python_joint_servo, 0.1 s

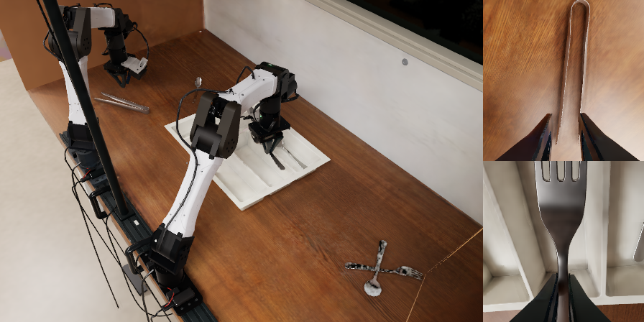R joints 21 133 126 -85 2 -61, 420 -97 105, -3 -4 -100, 99 -15 -3, 9. L joints 43 102 79 -65 0 103, 237 481 96, -1 0 -100, -85 -52 0, 23. Camera -195 -834 987, 41 59 -70, 81 -59 -1
right.servo_j([0.369, 2.329, 2.204, -1.477, 0.038, -1.068])
right.gripper.move(0.009)
left.servo_j([0.758, 1.775, 1.379, -1.134, -0.003, 1.795])
left.gripper.move(0.023)

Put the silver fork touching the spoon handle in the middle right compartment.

right.servo_j([0.400, 2.354, 2.266, -1.477, 0.006, -1.105])
right.gripper.move(0.005)
left.servo_j([0.782, 1.790, 1.323, -1.086, 0.005, 1.862])
left.gripper.move(0.022)
